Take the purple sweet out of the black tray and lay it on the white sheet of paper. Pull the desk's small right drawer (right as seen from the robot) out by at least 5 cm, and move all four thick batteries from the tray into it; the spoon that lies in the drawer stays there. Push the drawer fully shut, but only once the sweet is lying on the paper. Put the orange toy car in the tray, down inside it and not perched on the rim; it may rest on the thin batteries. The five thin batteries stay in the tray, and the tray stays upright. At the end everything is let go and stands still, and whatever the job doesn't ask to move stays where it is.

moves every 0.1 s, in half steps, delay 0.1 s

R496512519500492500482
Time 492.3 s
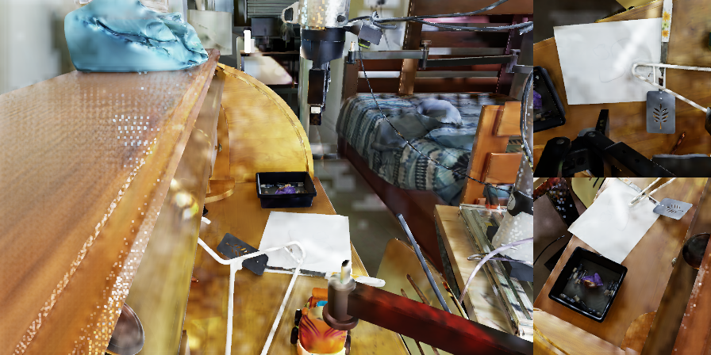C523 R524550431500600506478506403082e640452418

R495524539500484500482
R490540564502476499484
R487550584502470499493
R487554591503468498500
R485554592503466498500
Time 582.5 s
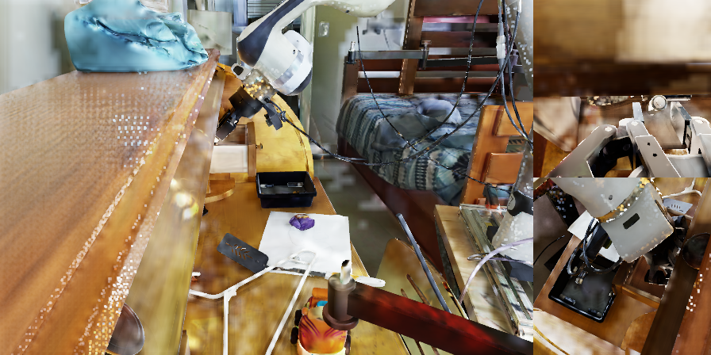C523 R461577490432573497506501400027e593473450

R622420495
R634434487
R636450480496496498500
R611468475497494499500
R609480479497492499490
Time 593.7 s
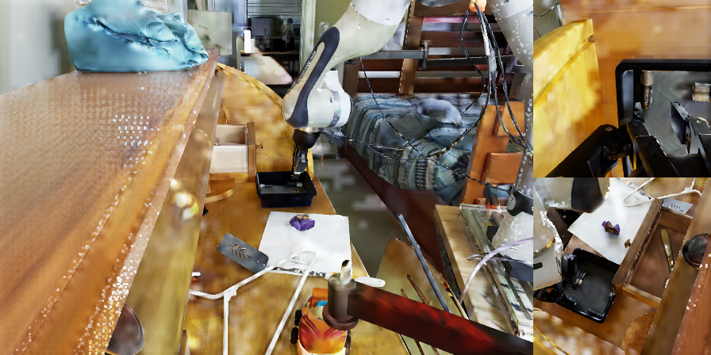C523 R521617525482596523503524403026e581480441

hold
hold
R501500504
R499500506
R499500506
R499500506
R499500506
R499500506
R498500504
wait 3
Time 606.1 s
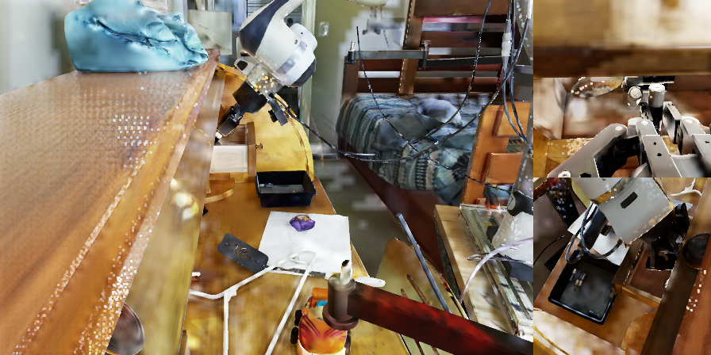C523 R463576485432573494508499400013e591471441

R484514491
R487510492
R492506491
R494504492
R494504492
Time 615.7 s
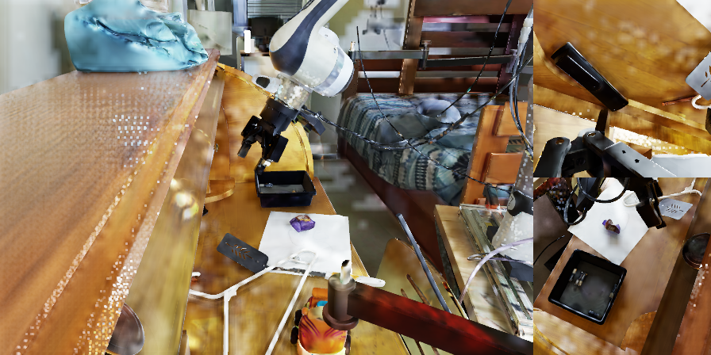C523 R488585457451586485549513414082e603462431

R554500430510472483500
R556500426510472483500
R560502421512468482500
R555502434512474485500
R557502428513472484500
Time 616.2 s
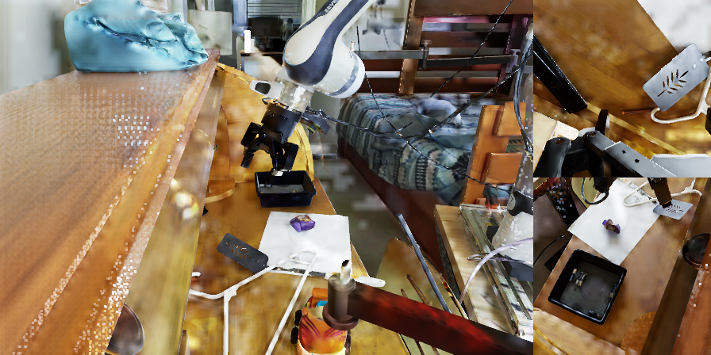C523 R493587443463591484566514426082e606460428

R559502424514470481500
R555500434510474483500
R555500431512472482500
R557502428515470483500
R553500440513474484500
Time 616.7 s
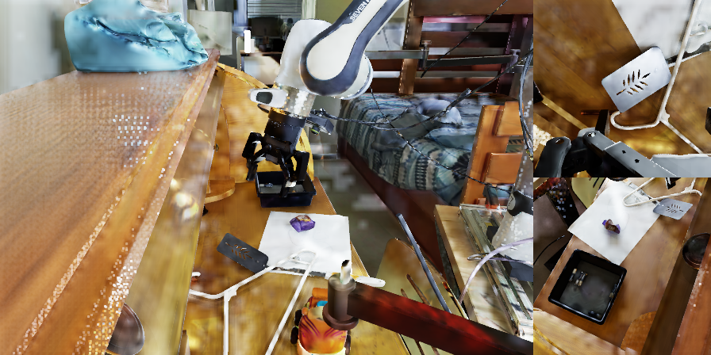C523 R499589430475596486579512440082e608459425

R553502433513472484500
R557502428515470483500
R552500441512474485500
R552500434513472484500
R554502430515468483500
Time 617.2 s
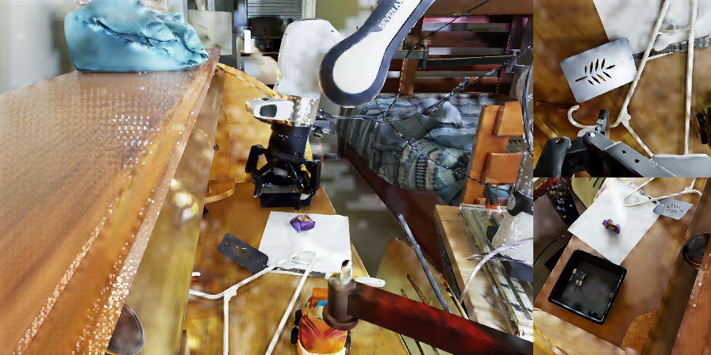C523 R505591416485598490589509456082e609458422

R549500440513474484500
R546502433515472483500
R545504431517470482500
R537504444514474485500
R533512439510482491500
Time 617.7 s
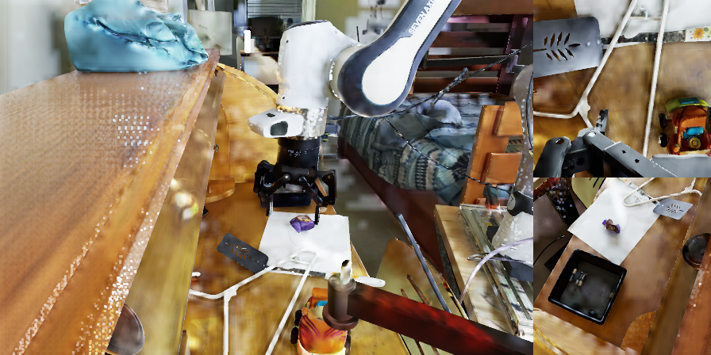C523 R513593403496600497597503474082e609458419

R534522436507488493500
R536530432507492493500
R541538429506494494500
R539540433504496495500
R536538442
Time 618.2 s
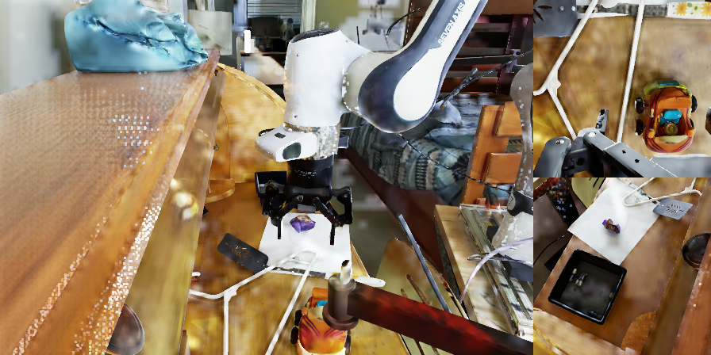C523 R518597389500600499598500479082e607459416

R528534452
R521526467
R516522474
R515518480
R515516483
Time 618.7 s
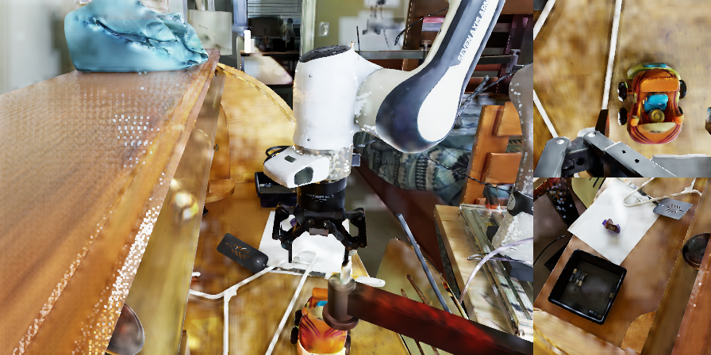C523 R521601382501600499598499480082e605460414

R515514483
R515514483
R513514484
R513514484
R514512488
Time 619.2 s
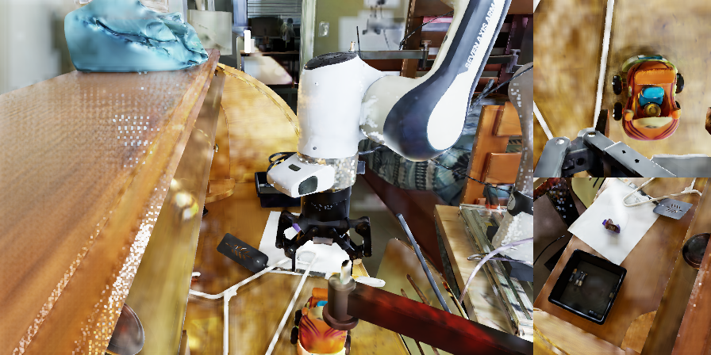C523 R522603379501600499598499480082e604461413

R512510492
R509506496
R507504500
R507504500
R508504502
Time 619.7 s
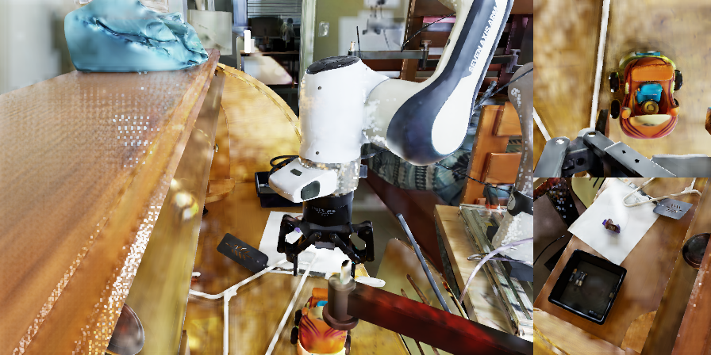C523 R523604378501600499598499480082e603461412

R508504502
R506502501
R502500503
R501498504
R499496506
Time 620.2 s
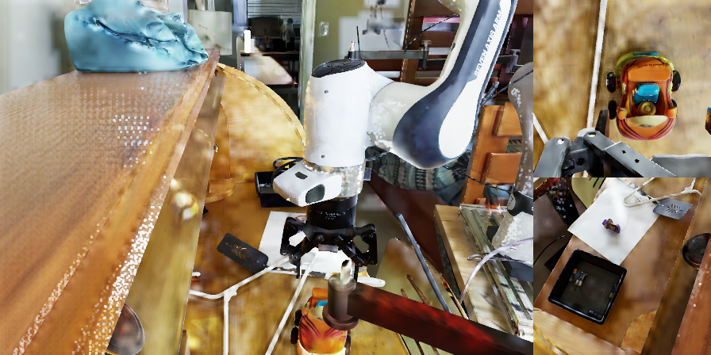C523 R524605377501600500598499480082e603461412

R499496503
R499496503
hold
hold
hold
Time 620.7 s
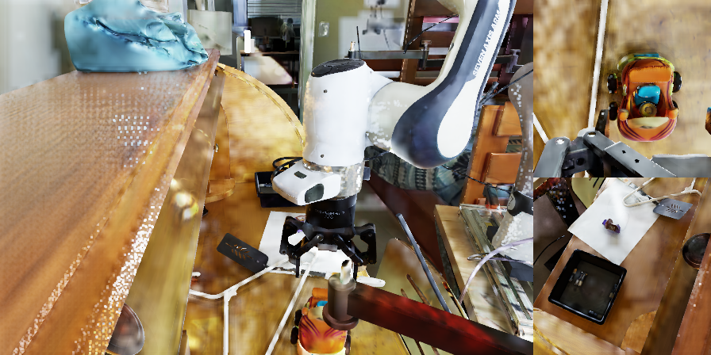C523 R523605378500600500598500480082e603461412

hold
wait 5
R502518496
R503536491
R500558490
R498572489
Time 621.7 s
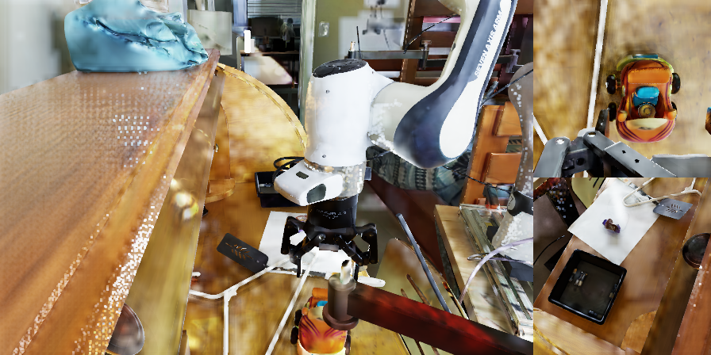C523 R524606378500600500598500481082e602462412

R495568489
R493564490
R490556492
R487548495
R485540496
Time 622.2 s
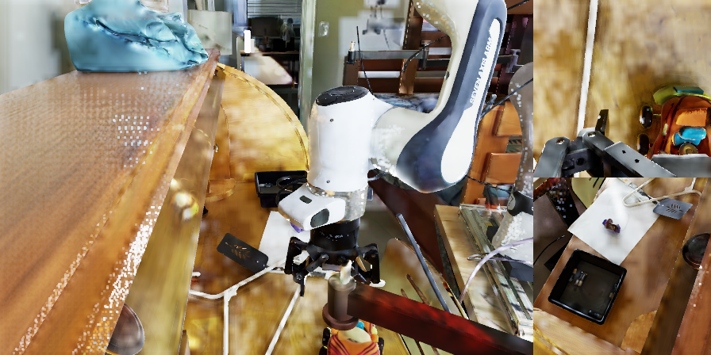C523 R526615377501600500598499481082e597465411

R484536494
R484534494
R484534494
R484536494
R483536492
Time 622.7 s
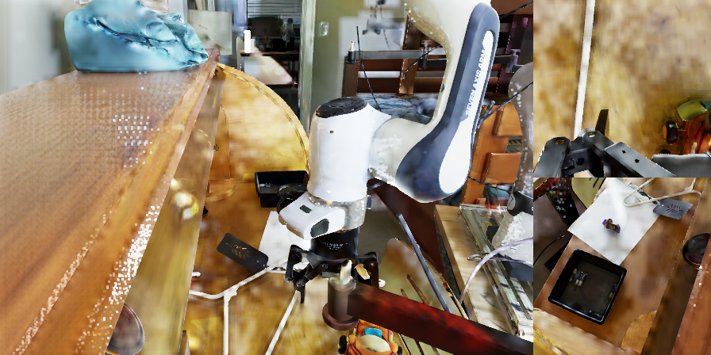C523 R526619377501600499598499481082e594467411

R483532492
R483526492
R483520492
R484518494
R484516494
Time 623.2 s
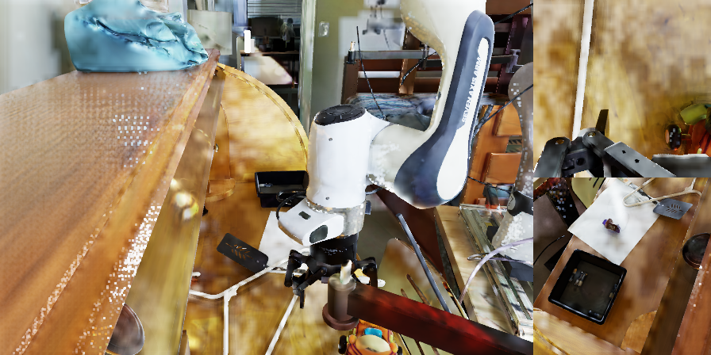C523 R526621377501600499598499481082e592468411

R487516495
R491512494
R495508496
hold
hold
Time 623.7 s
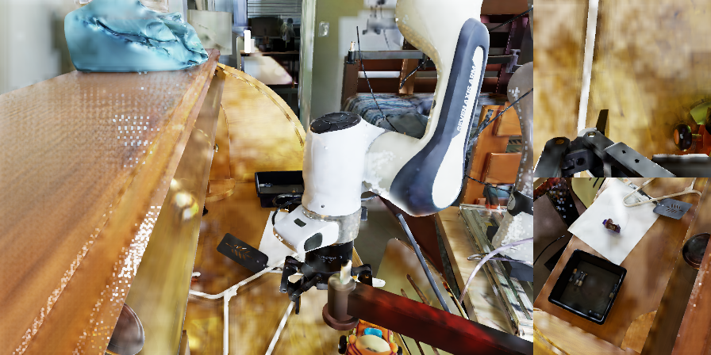C523 R524623376501600500598499480082e590470409

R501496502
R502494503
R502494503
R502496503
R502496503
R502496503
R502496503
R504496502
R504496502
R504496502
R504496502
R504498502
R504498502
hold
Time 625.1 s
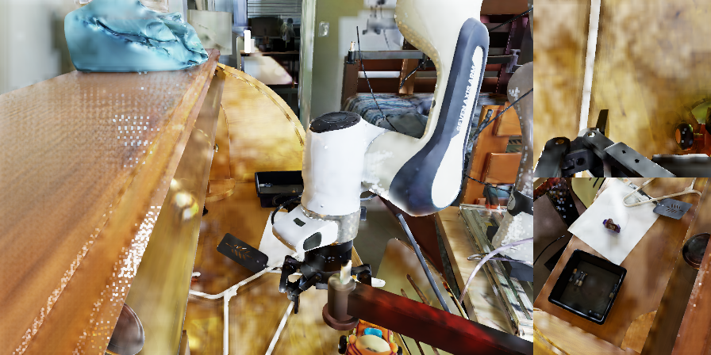C523 R523623376500600500598500480082e590470409

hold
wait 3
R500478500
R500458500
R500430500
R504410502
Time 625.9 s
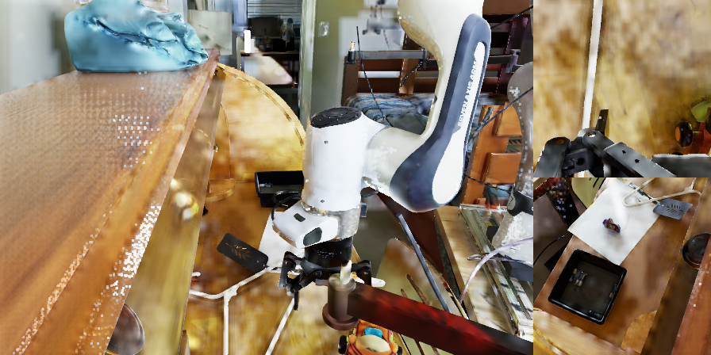C523 R523619377499600500598501480082e594467410

R515404494
R526404485
R550434464
R567462450
R562484456
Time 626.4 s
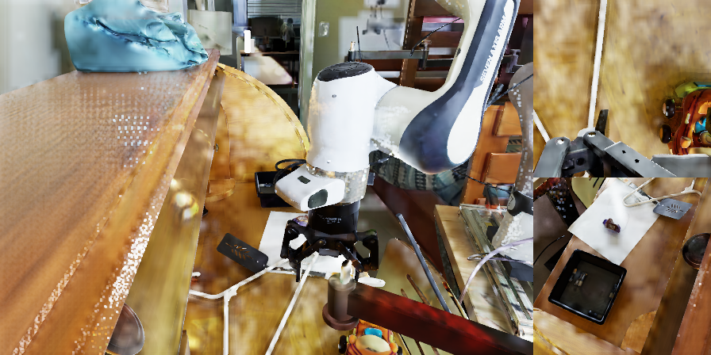C523 R525605375498600501598502480082e603461412

R559498455499498496500
R552500455
R546500454
R540500456
R535498462
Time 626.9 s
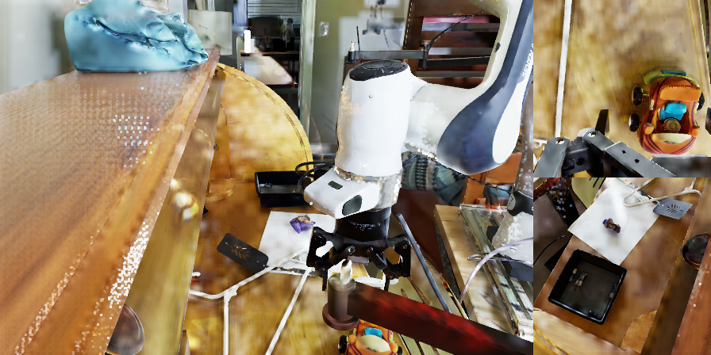C523 R534604368500600501598500482082e608459411

R528498467
R523498470
R520498472
R519498470
R519498470
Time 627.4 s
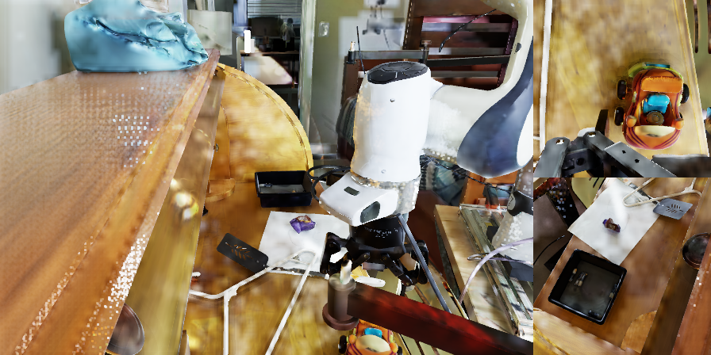C523 R539604365500600502598500482082e610459410

R517498472496502501500
R513498477
R508498480
R505498482
R505498482
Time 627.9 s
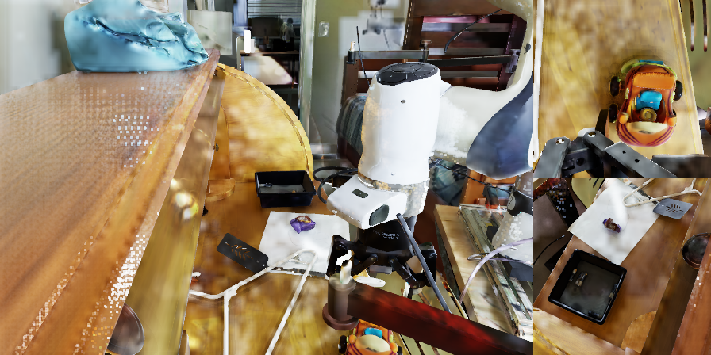C523 R540604364500600502599500483082e610458409

R505498482
R504498485
R502500489
R501500494
hold
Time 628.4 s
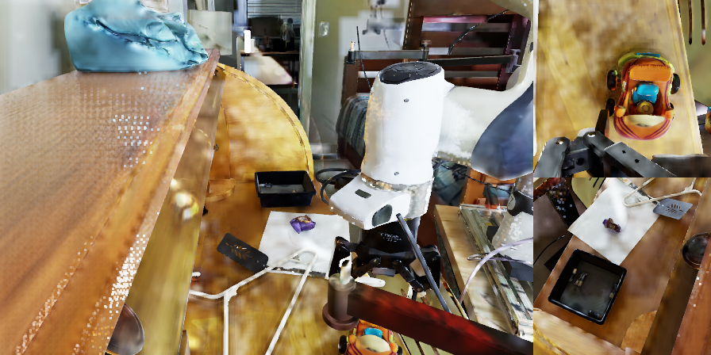C523 R541604361500600500598500482082e610458409

hold
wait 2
R497514499500508500500
R496528498500516500500
R498552497500514500500
R497568495502508499500
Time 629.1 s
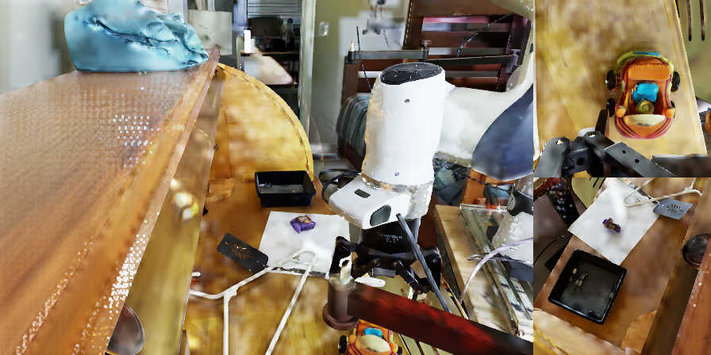C523 R541605361500600499597500476082e609459408

R496568498
R493566497
R491558497
R488550496
R487540495
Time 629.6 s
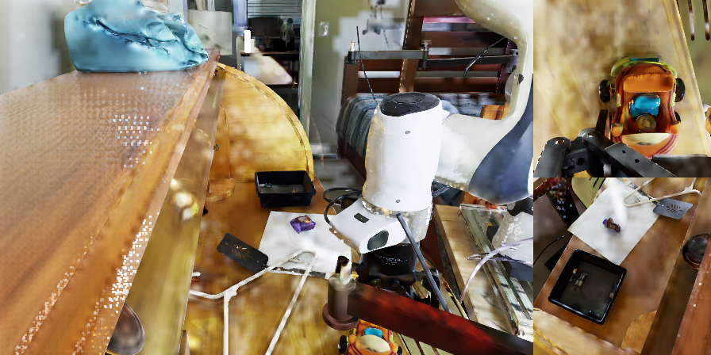C523 R542615361500600500596500474082e603462407

R486536493
R484534494
R485534496
R485534496
R488536496
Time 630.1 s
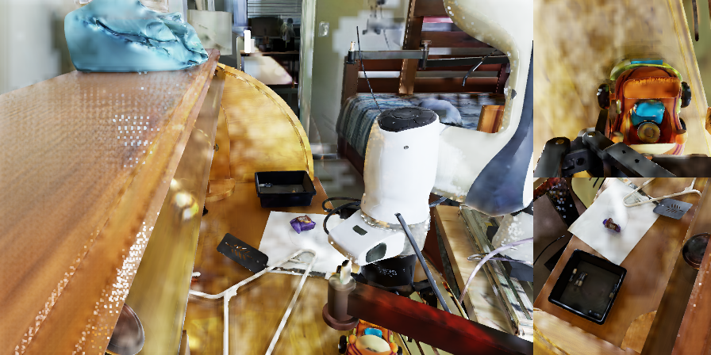C523 R542619361500600500596500473082e600464405

R487532495
R487526495
R487520495
R487516495
R488514496
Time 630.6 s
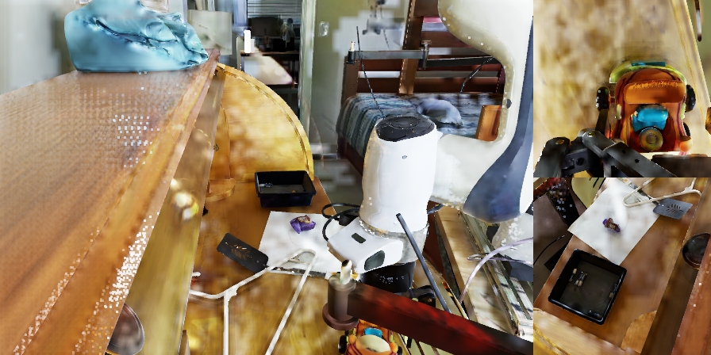C523 R542621361500600500596500474082e597466405

R491514497
R493510497
R496506498
hold
hold
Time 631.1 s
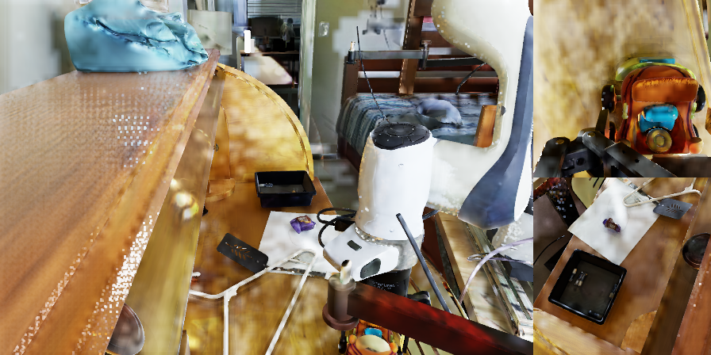C523 R540623360500600500597500475082e595467404

R501496502
R502496503
R502496503
R502496503
R502496503
R502496503
R502496503
R502496503
R502496503
R502496503
R502496503
R504496502
R504498502
R504498502
R504500502
hold
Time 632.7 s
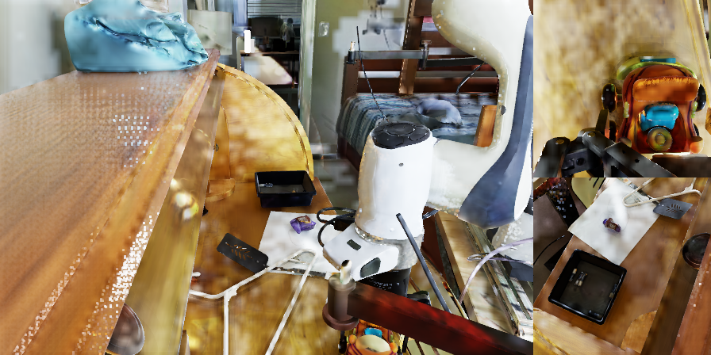C523 R540622361500600500597500475082e596467404

hold
hold
R500500500500500500460
R500500500500500500460
R500500500500500500460
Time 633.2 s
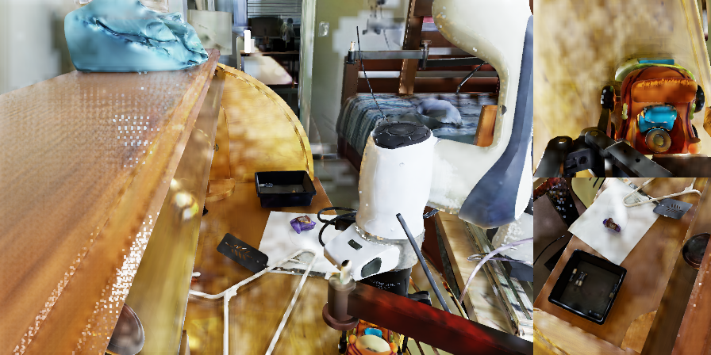C523 R541622361500600500597500475071e596467404

R500500500500500500460
R500500500500500500460
R499500498500500500460
R499500498500500500460
hold
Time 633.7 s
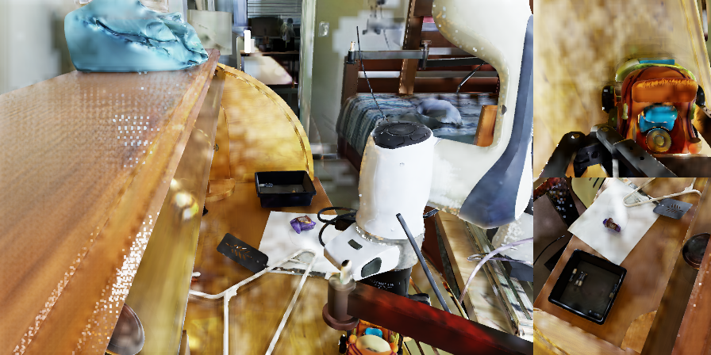C523 R541622361500600500597500475066e597466404

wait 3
R499476498
R499452498
R499416498
R499388498
R500384500
R503390505
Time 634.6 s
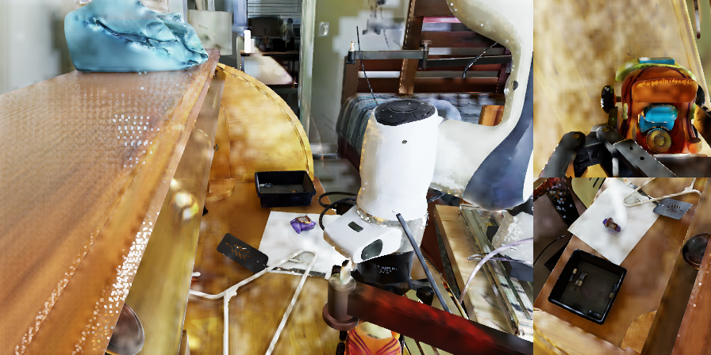C523 R540613360500600502596500473066e602463406

R507426507
R509460506
R508486504496496498490
R507500503495496496490
R503502501495496496490
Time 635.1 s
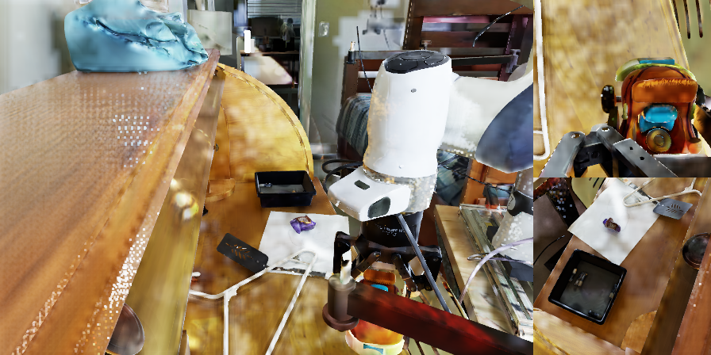C523 R540601361499600502596501473066e613458409

R500500500496496498490
hold
hold
hold
hold
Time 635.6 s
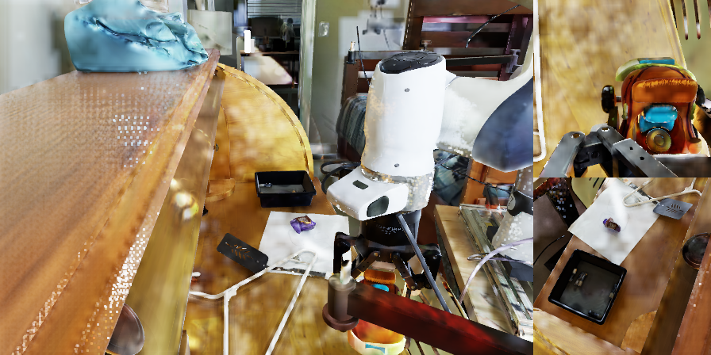C523 R541601361501600501597500474066e612458409

hold
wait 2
R495500521498506501490
R491498544498512501490
R487498574498518501490
R485496592499522503490
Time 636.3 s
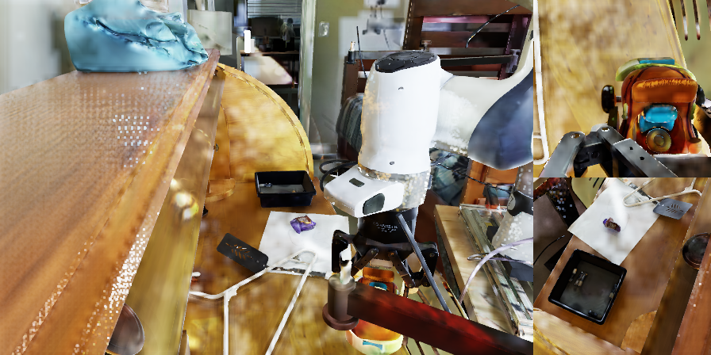C523 R540601364501600500596499472066e613457410

R485496602499524503490
R487496603499524503490
R488494600499524503490
R487494598499524503490
R490496572499518503490
